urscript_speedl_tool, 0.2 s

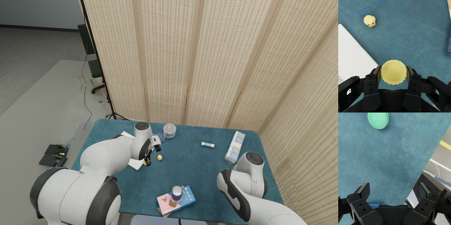R 367 931 349, 1 100 0, 37 0 -93, 85. L -104 961 523, 1 100 -2, 37 -2 -93, 43. Camera 1126, 2 71 70, 100 -3 0

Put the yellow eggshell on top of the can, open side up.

speedl(in_tool([0.000, 0.000, 0.000, 0.00, 0.00, 0.00]), a=5) # right
rq_move(0) # right
speedl(in_tool([0.095, 0.226, -0.069, -0.01, 0.00, 0.01]), a=5) # left
rq_move(246) # left
